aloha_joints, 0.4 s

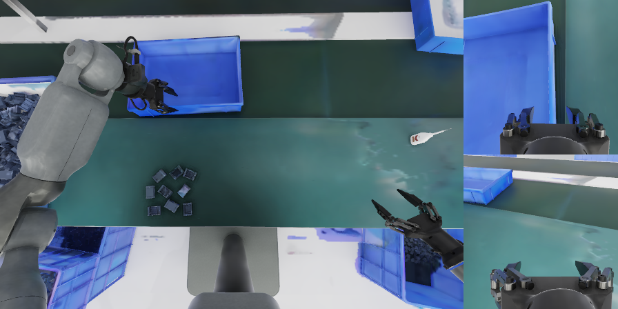R joints 84 -75 -87 115 3 -30 -78, 294 -454 140, 75 30 -59, 35 -94 -3, 89. L joints 7 -53 17 -70 18 18 76, 619 212 105, 22 -33 -92, -97 -5 -22, 55. Camera 290 3 710, 22 1 -97, 0 -100 -1
[0.121, -0.922, 0.298, -1.215, 0.306, 0.314, 1.329, 0.62, 1.460, -1.305, -1.515, 2.011, 0.053, -0.524, -1.364, 1.00]

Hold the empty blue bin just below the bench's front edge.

[0.133, -0.988, 0.380, -1.106, 0.283, 0.280, 1.211, 0.61, 1.460, -1.305, -1.515, 2.011, 0.053, -0.524, -1.364, 1.00]
